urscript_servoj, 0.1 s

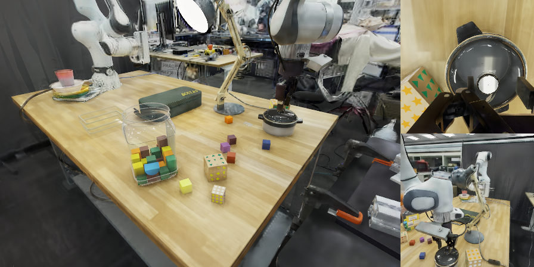R joints -6 20 -14 -140 16 160 -42, 447 -181 108, 0 0 -100, -12 99 0, 55. Camera 115 524 395, 65 -58 -49, -67 -74 -2
servoj([-0.1109, 0.3475, -0.2370, -2.4431, 0.2771, 2.7853, -0.7414])
rq_move(94)

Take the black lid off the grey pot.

servoj([-0.1319, 0.4219, -0.2119, -2.3953, 0.2998, 2.8081, -0.7590])
rq_move(93)
